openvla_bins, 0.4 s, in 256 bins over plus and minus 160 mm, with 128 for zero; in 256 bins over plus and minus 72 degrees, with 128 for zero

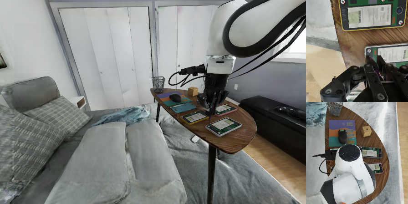R 233 41 471, 6 90 43, 94 -20 29, 18. Camera 327, -5 -90 -42

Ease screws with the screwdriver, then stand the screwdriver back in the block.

128 128 128 128 127 127 0
